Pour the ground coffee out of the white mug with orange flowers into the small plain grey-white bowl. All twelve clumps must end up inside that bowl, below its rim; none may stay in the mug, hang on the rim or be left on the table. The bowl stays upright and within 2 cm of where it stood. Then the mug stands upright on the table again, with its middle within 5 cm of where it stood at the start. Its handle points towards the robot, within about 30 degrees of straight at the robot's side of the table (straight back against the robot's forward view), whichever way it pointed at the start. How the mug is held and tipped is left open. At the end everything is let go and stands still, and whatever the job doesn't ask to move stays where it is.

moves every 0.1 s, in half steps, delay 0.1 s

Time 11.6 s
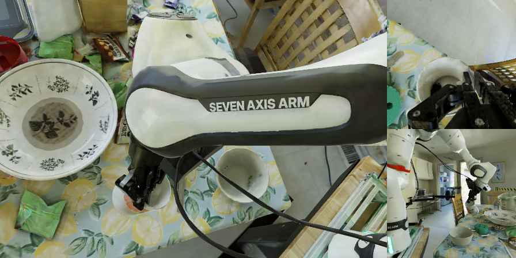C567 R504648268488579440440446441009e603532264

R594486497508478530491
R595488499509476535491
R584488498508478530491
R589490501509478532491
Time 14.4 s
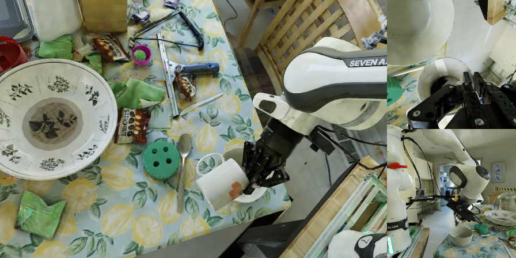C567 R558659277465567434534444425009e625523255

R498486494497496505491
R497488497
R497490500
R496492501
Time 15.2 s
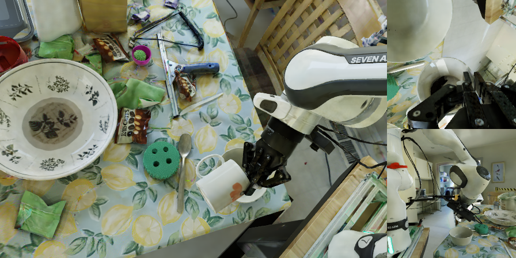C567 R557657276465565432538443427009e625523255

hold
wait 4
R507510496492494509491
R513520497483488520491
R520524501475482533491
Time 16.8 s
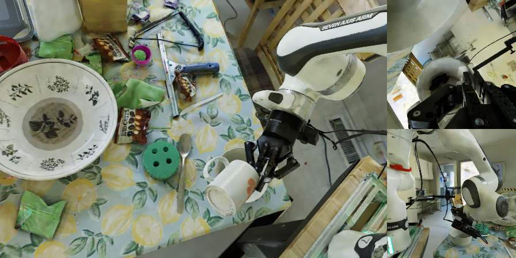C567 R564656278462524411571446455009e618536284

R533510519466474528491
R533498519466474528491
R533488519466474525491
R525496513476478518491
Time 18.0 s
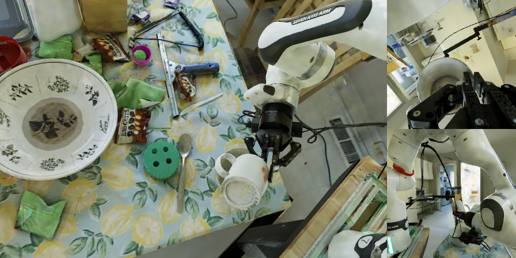C567 R569653282474497403586453479009e616550300

hold
hold
R499496501
R500496500
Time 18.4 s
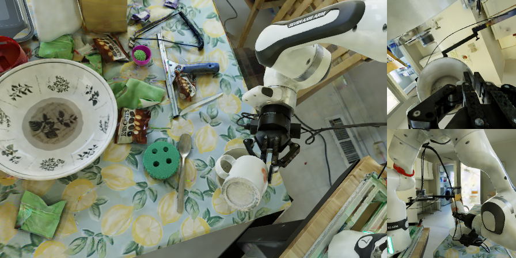C567 R569654282475496403586453480009e615552301

hold
R500496497
R500496497
R500496497
R500496497
R500496497
R499496496503504495491
R498496494506506489491
R494496490508512476491
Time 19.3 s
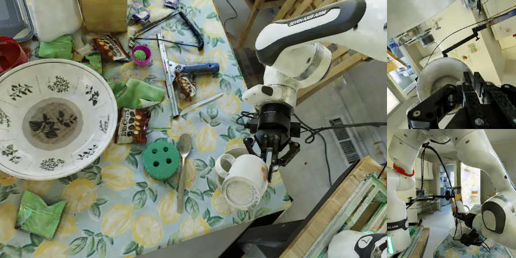C567 R569653283475497403586453479009e616550300

R487498488513518464491
R478498485517526456491
R471498483518532452491
R464496481519534449491
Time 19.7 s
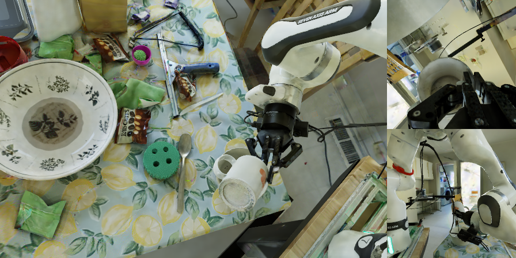C567 R568653281469506405576441471009e617544294

R459498478517534447491
R455500476516534446491
R451500474516534446491
R448500477513536446491
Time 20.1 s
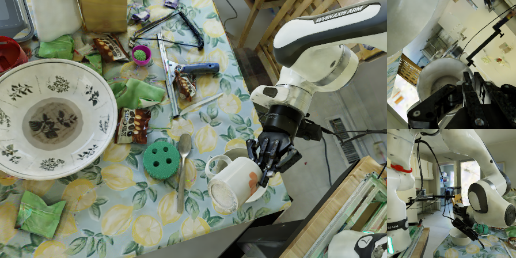C567 R562652279461522410556428459009e618536284

R445498480513538446491
R440494481512538447491
R437490481509538447491
R433486482507540448491
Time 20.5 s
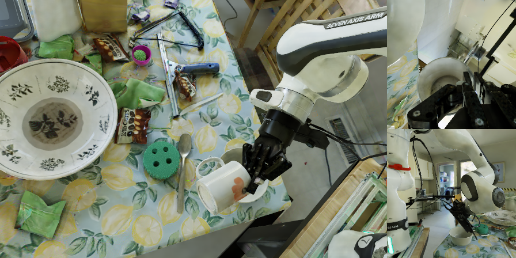C567 R555652276457536417530419449009e619529272

R429482483507540448491
R426480486506542449491
R424478487504544451491
R420478488502544451491
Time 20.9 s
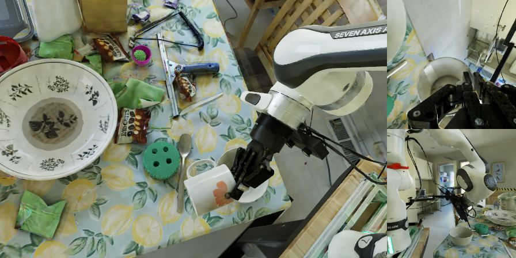C567 R545649272455548425502416445009e621525261

R420480491500546452491
R415482492499546453491
R414484493497548454491
R409486497496548456491
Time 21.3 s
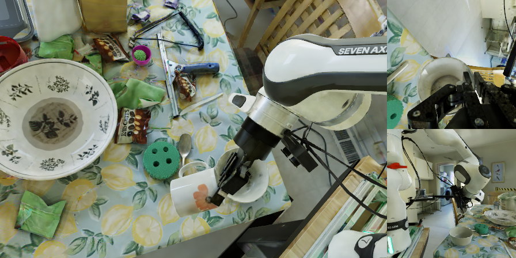C567 R535646269456559432473419448009e622523253

R405484501494550457491
R399486507493550458491
R396486509491552460491
R395490511488552462491
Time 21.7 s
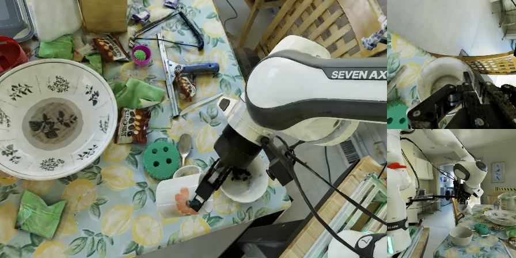C567 R524644267457567439447427457009e621523250

R393494512487554464491
R392502513485554465491
R389508516482554465491
R389510516482556465491
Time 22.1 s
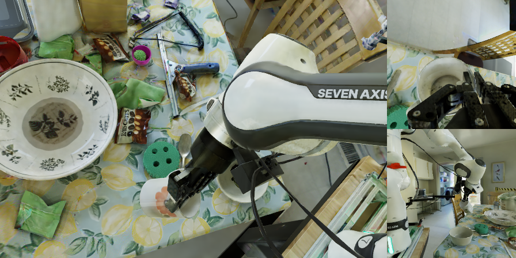C567 R513642266457571444428436474009e618523251

R390514518481556466491
R393516521482556468491
R397518522481554469491
R401522524482554471491
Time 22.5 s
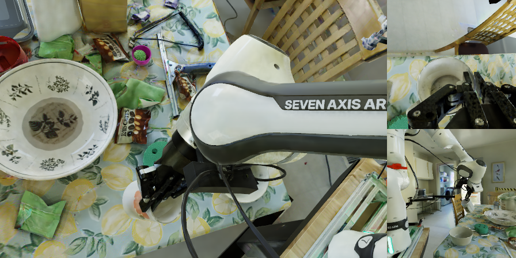C567 R500642266455573448415447498009e613525254

R404524524482556471491
R405528526480556472491
R408530523482558473491
R411532526480558475491
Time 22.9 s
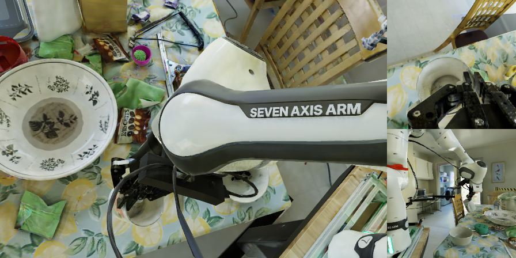C567 R490644268453575453412459523009e607528257

R415534525479558476491
R418536525479560479491
R422538527479562479491
R425542527478562482491
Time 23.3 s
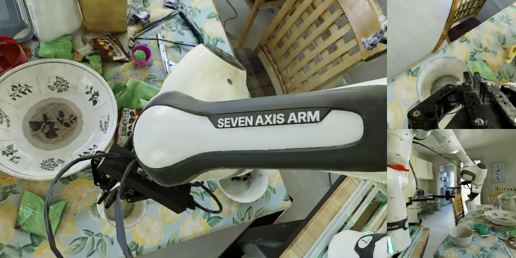C567 R482647270451576458416471546009e602531260

R428542524478564485491
R432544526477564486491
R438544526477566486491
R443546526478566487491
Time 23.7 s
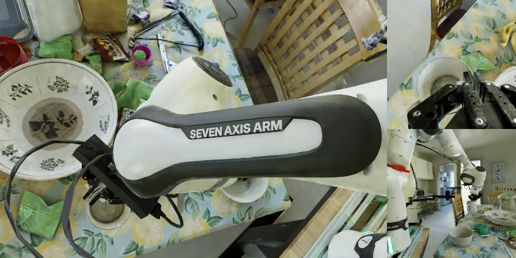C567 R475652271446576464429482568009e597534261

R449548527478566487491
R456552526479566489491
R462554526479566489491
R467566524482560492491
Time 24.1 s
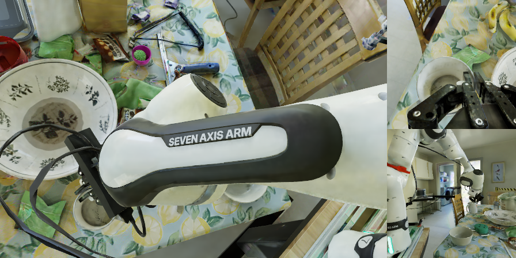C567 R471657274442576472449492586009e592537262

R473578521485554492491
R478586520489540494491
R482586519492530494491
R482578519496520496491
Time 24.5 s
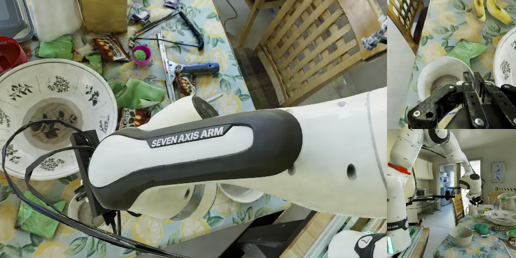C567 R470665274440576477465500593009e588541264

R485568519499516499491
R486556518501514499491
R488548516501514499491
R489542515501512499491
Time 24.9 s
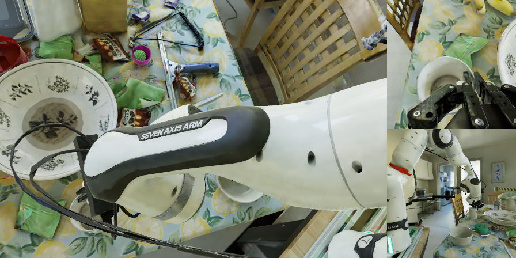C567 R469671274439576478467501594009e584545266

R491542516501512499491
R493542517500512497491
R496544517502512496491
R496540517502510496491
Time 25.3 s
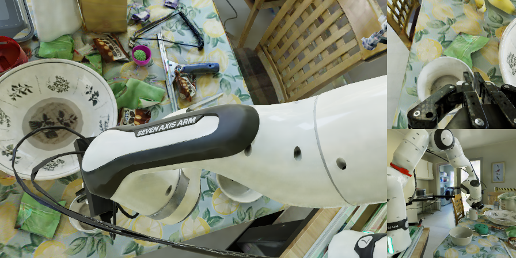C567 R468674274439576478467501594009e583547267

R496536517502510496491
R496530517500512497491
R498526515501512499491
R498524515503512497491
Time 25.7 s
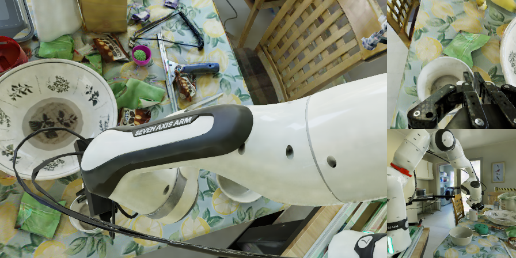C567 R468675274439576478467501594009e582548268

R498524515502510496491
R499522511502508496491
R498518507500506497491
R497510503
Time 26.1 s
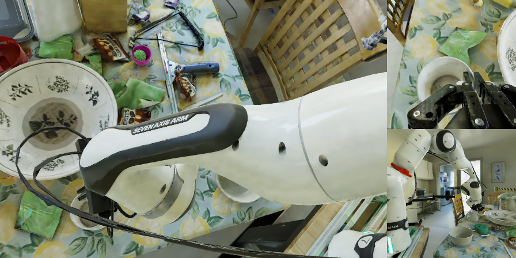C567 R468678276439577481471500596009e581550268

hold
R501504499
R503504497
R503504497
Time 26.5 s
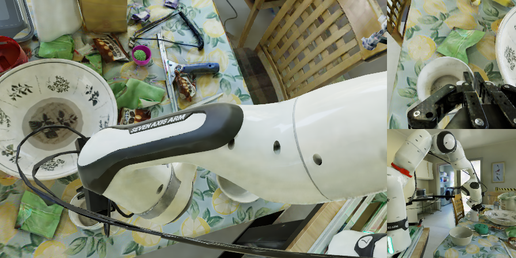C567 R467678277439577482472500596009e580550269

R503504497
R503504497
R503504497
R503504497
R503504497
R503504497
R503502497500500500529
R503502497500500500529
R504502499500500500528
R503500503500498500519
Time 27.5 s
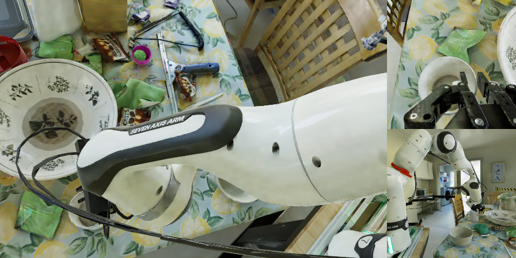C567 R467678275439577481472501596028e580551268

R504496507500498500510
R502496509
R507474507
R514452506
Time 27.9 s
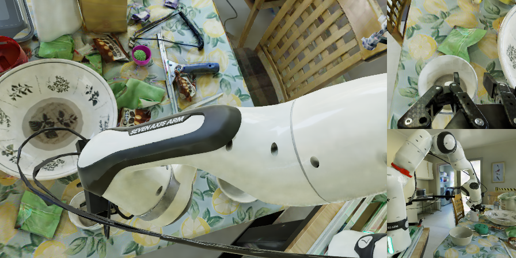C567 R468679276439577482472501596038e581550268

R520408504
R528370499
R525342486
R521326476
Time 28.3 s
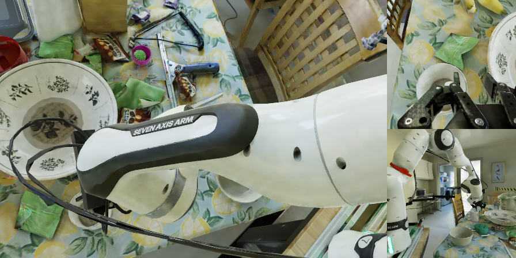C567 R466666279438576482471498596038e585544265

R519330467
R516340461496502496500
R525396467496502493500
R530446476496502493500
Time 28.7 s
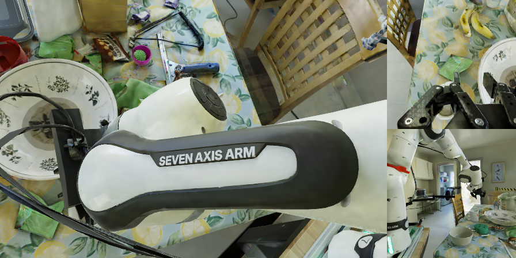C567 R463641276436575482471498596038e594535258

R532488485495500491500
R530508492495500491500
R524510494496500493500
R520506493496500493500
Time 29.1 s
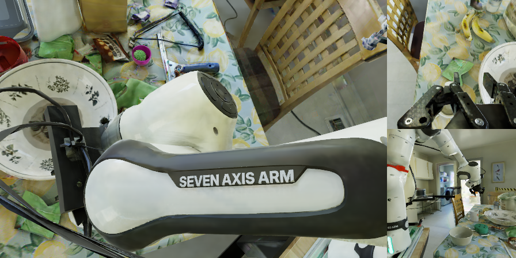C567 R466639275437576482471499596038e598532255

R515500492498500494500
R510496494
R507494496
R504494496
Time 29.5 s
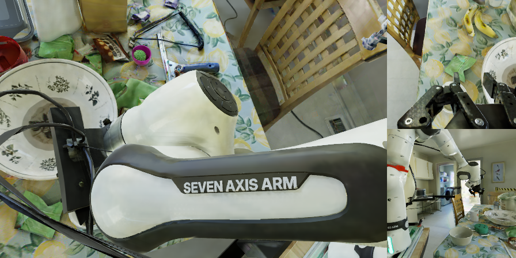C567 R467639274439577481471500596038e598532255

hold
hold
hold
R497502503
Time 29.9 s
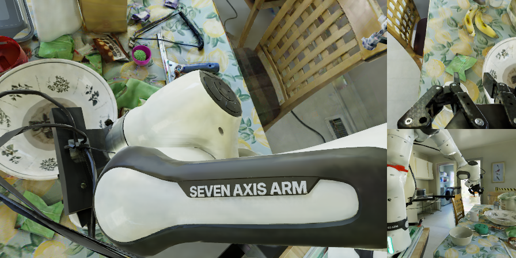C567 R468639273439577481471500596038e599531254

R497502503
R497502503
R497502500
R497502500
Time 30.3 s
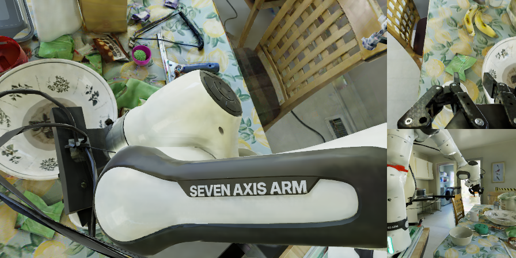C567 R468639274439577481471500596038e599531254

R497502500
hold
hold
hold
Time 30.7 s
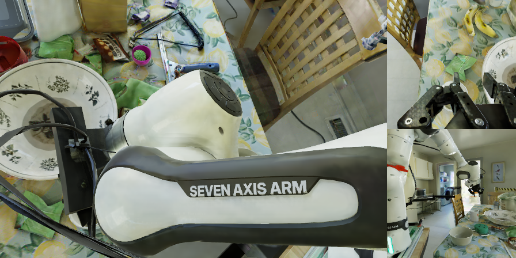C567 R468639274439577481471500596038e599531254

R497502500
R497502500
hold
hold
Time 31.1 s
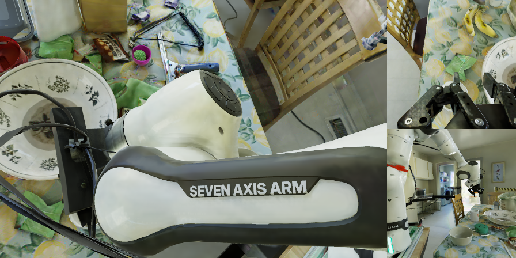C567 R468639274439577481471500596038e599531254

hold
hold
hold
R496500501
done
